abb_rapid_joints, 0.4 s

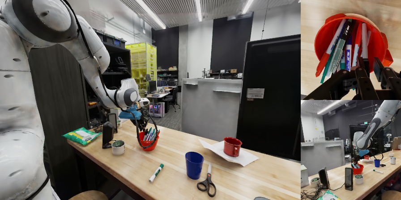R joints -18 1 21 -139 -14 155 8, 546 24 123, 25 -8 -96, -10 99 -11, 21. Camera -33 -427 473, 82 54 -21, 55 -84 -2
MoveAbsJ [-18.4,0.6,21.5,-139.5,-13.6,155.0,8.0], vmax, fine, tool0;
g_MoveTo 21.1;

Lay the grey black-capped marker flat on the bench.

MoveAbsJ [-18.1,1.9,21.6,-138.5,-14.5,155.1,9.2], vmax, fine, tool0;
g_MoveTo 21.6;
